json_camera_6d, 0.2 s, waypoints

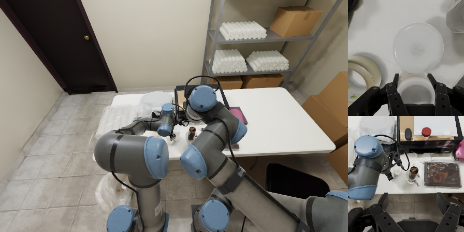R 90 19 712, 2 23 97, 100 -4 -1, 87. L -32 157 1083, 2 66 75, 53 63 -57, 53. Camera 982, -3 -66 -75
{"right": {"position": [0.090, 0.019, 0.712], "rotation": [-0.037, -0.972, 0.230, 0.999, -0.041, -0.014], "gripper": 0.087}, "left": {"position": [-0.032, 0.157, 1.083], "rotation": [0.847, -0.411, 0.338, 0.532, 0.629, -0.567], "gripper": 0.053}}

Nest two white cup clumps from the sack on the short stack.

{"right": {"position": [0.090, 0.019, 0.712], "rotation": [-0.037, -0.972, 0.230, 0.999, -0.041, -0.014], "gripper": 0.087}, "left": {"position": [-0.032, 0.160, 1.086], "rotation": [0.847, -0.410, 0.337, 0.531, 0.629, -0.568], "gripper": 0.040}}
